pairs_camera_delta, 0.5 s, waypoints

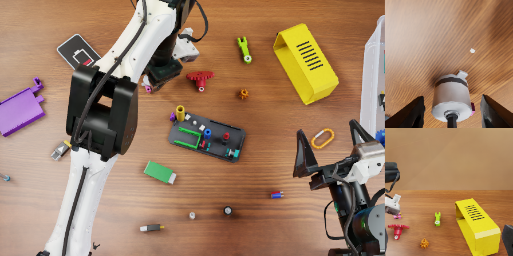R 233 6 743, -22 -93 30, 97 -18 16, 95. L -95 -109 960, -24 43 87, 57 79 -24, 45. Camera 906, 1 -31 -95

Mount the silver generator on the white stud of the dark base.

R: rotation rx=+0.1 ry=+0.0 rz=+0.0 | L: position x=+0 y=-1 z=-3 rotation rx=+0.5 ry=+0.1 rz=+0.5 grip=+1
